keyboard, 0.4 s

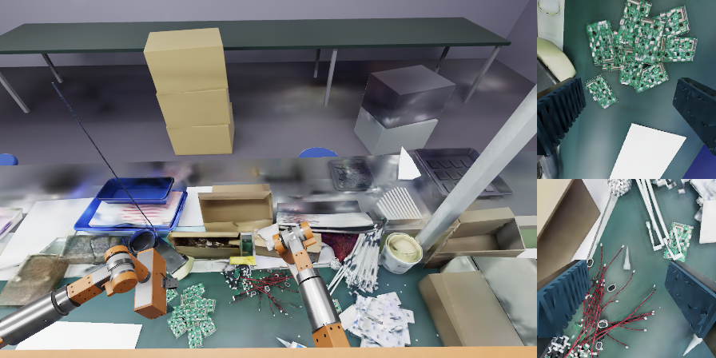R 114 823 356, 31 94 15, 45 0 -89, 61. L -309 814 279, 10 99 4, 28 1 -96, 71. Base. Camera 954, 0 73 69, 100 0 0

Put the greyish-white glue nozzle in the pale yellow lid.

R> x1 L> x1 B 13 0 0.0
